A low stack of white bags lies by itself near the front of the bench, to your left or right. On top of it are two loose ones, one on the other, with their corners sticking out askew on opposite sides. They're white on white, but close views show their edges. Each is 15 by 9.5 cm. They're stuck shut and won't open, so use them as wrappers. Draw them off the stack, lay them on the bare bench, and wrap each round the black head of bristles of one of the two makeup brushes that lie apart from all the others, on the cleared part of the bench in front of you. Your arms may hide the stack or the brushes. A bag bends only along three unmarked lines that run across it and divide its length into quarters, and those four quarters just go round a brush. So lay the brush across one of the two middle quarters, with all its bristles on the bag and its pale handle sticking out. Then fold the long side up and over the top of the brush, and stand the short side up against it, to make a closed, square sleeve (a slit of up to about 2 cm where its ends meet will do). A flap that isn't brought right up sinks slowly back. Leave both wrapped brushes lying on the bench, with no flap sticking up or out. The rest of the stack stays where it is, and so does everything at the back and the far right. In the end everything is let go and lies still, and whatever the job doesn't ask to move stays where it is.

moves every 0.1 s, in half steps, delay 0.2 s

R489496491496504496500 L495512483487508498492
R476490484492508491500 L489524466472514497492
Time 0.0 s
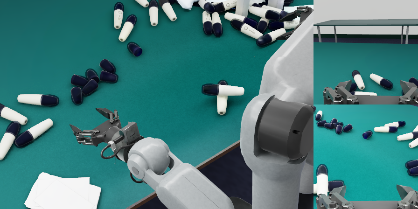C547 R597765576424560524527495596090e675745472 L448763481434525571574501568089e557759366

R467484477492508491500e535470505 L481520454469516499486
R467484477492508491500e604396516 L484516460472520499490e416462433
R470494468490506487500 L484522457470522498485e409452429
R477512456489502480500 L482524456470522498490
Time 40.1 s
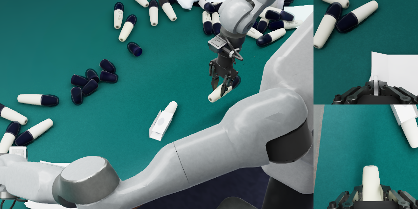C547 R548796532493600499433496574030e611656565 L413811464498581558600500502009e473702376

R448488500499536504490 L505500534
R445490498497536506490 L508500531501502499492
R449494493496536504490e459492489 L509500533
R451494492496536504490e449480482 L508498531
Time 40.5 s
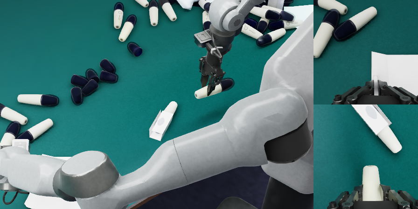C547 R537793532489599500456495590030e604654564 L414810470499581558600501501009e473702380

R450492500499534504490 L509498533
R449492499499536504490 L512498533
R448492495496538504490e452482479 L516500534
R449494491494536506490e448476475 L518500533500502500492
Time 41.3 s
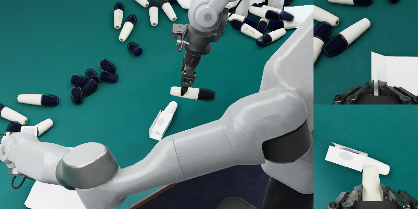C547 R517790529482598500514503599030e589651558 L418810481499581558600501501009e472704385

R451500492493536504490e472516494 L528504526501504499492
R449500493493536504490 L529504525
R451502489493536504490 L529504525
R449502491493536504490 L531504523
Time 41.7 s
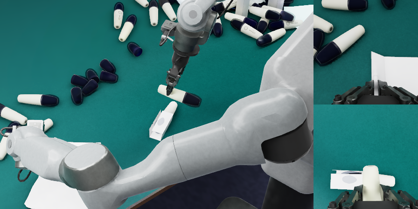C547 R507790528479598500540509591030e584654557 L422810486500581559600501500009e473705385

R451504489490536504490e498564516 L532502525
R452506491490536504490e505578520 L532504522
R452510488487538504490 L535504522
R452510488489538505490 L535508519
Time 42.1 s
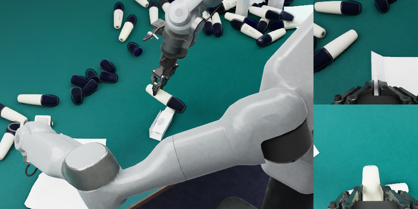C547 R497790527476597501562515577030e582663558 L427810490500581559600501499009e473706386

R451510486489538505490e510604510 L534510518
R455514485487538504490e506602503 L534512515499502499492
R455518485484538504490 L535510516
R455520485484538504490 L536510518
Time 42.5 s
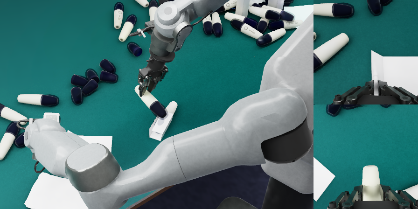C547 R488790526473596502578521559030e583678560 L431811493500581559600501499009e473706386

R454520486487536504490e486576483 L536512515
R454526484487536504490 L535514513
R455532482484536504490 L532518513
R452540482484536504490e481574469 L532520511
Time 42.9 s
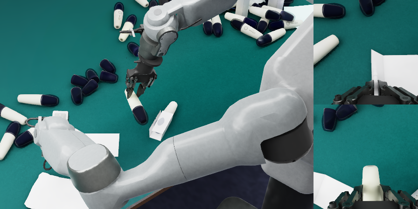C547 R478794525469595502591529530030e580695557 L437813496500581558600501499009e473708386

R455544482486534505490 L532518511501502499492
R475536483490520501490 L524512508
R488532487494510500490e496554476 L517510506
R487532493496510501490e503560475 L514508506
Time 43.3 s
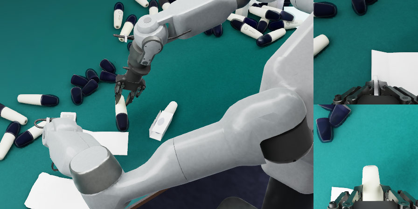C547 R470800524467594501594533509030e578705553 L441816497501581559600500498009e474709386

R496540487494510500490 L515508505
R496532490496506499490 L514506506
R492522494497504500490e503542477 L513506504
R493518496e508548476 L510504504
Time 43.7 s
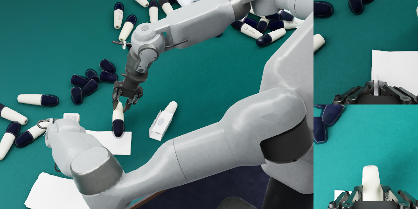C547 R468807523466594501594534502030e578714548 L443817497501581559600501498009e474710386

R500520486494504500490 L511504503
R500516489 L510504504
R497512494 L510504504
R496512496497502500490e506536477 L508504503
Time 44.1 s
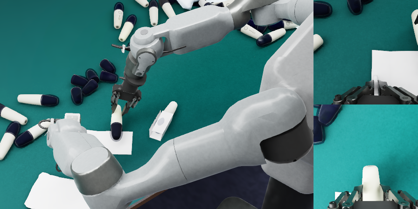C547 R467810523466594501594534500030e578721545 L443817498501581559600501498009e474710386

R497512497e508542476 L508504503
R500514489494504500490 L508506503
R500508492 L507504502
R500502494
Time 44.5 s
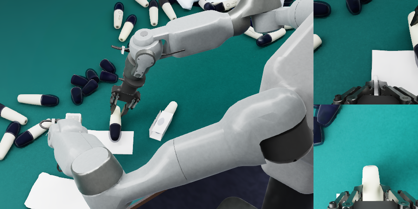C547 R466811523465594500594535499030e579725543 L444818498501581559600500498009e474710386

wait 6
R503504500
R504508501
R504510501
R506510503
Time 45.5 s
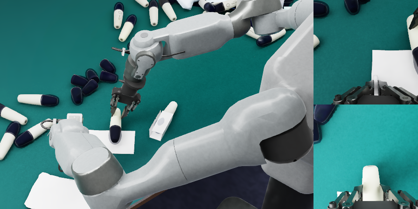C547 R466812522465594500594535498030e579726542 L445818498501581559600500498009e475710386

R506512503e506518489
R504512504e506520486
R504514496
R503512497
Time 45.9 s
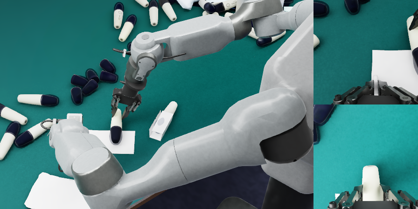C547 R467814523465594500594535498030e580728541 L445818498501581559600500498009e475710386

R500512500
R499512501
R500512500
R500500500
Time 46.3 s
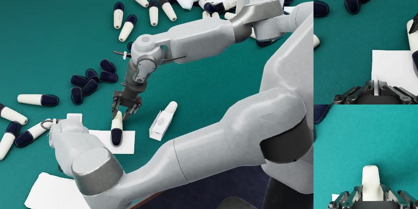C547 R467816522465594500594535498030e580729540 L445818498501581559600500498009e475710386

R500500500
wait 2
R500502500 L501486501
R503504500 L503472500
R501504501 L508458503
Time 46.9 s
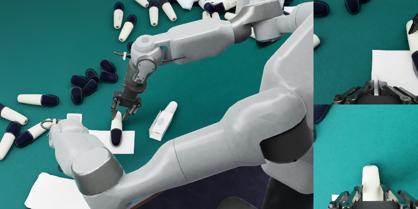C547 R467816522465594500594535498030e580729540 L445817498501581559600500498009e474710386

R501504501 L511454503
R501504501 L517454503
R501502501 L523454503
R501502501 L531458503
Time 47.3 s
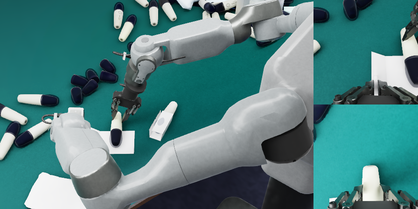C547 R467816522465594500594535498030e580729540 L447810498501581559600500498009e474707382

R503502503 L534462503
R503502503 L537470504
L537474504
L537480504e496480493
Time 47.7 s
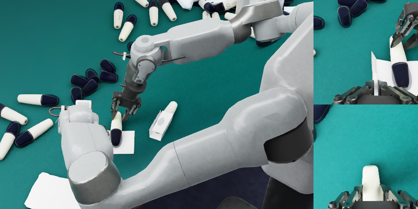C547 R467816522465594500594535498030e580729540 L454803498501581558600500498009e474704378

L538486502e496480496
L534492501
Re500508494 L534498501
Re500508494 L531504501
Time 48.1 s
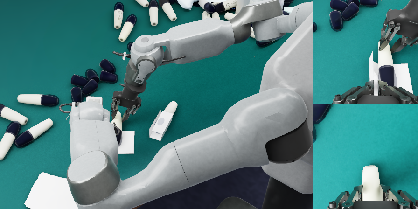C547 R467816522465594500594535498030e580730540 L461801498501581559600500498009e474702376

R503502497 L533512499
L526516498e496492507
L524518499e494490511
L518520499
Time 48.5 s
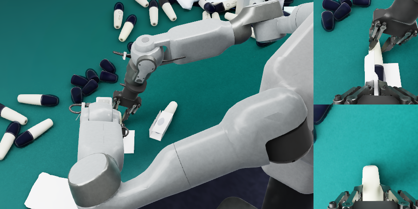C547 R467816522465594500594535498030e581730539 L467803498501581559600500498009e474703376

L518522499
L516522499
L514520497
L507512499499502501515
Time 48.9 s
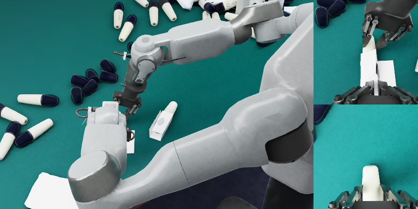C547 R467816522465594500594535498030e581730539 L471806498501581559600500498009e473702377

L504508499499502501515e497494508
L503504500500500500513
hold
L496498501
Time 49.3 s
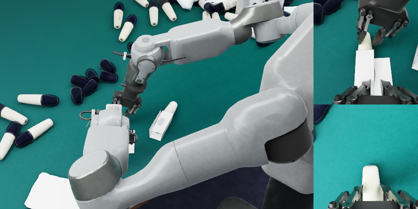C547 R467816522465594500594535498030e581730539 L472808497501581559600500498022e473703378

L496498501
hold
L504490499
L511480497
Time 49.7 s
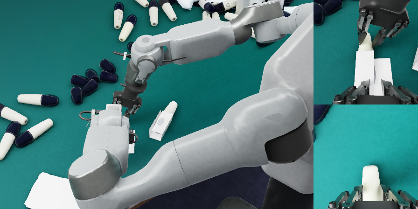C547 R467816522465594500594535498030e581730539 L472808498501581559600500498022e473702377

L531484498
L545494501
L541520499e498502510
L528538498e498506518
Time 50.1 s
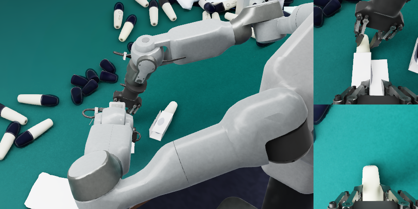C547 R467816522465594500594535498030e581730539 L476806497500581559600501498022e473702377

L509548497
L500552497
L497544494
L497534494
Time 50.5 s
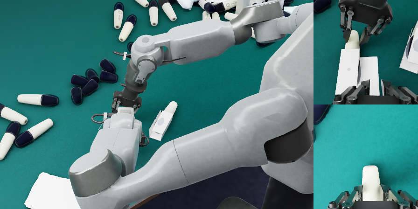C547 R467816522465594500594535498030e581730539 L479813498501580560600501498022e473704380

L499518499
L501514499
L503508500499502499477
L504504499499502499477
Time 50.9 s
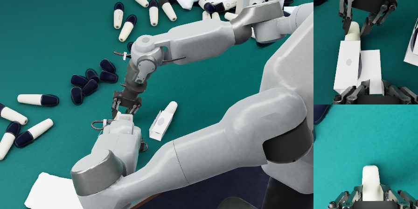C547 R467816522465594500594535498030e581730539 L479818497501581559600501498022e474706381

L499502499499500501486
L494500500500498503492
L494500500500498500492
L496500499500500500492
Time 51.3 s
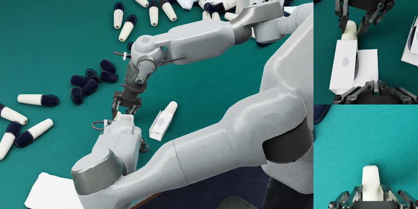C547 R467816522465594500594535498030e581730539 L480818497502581559600500497008e474706382

L494490500500500506492
L493482501501500513492
L490470501501500524492
L489464503501500533492
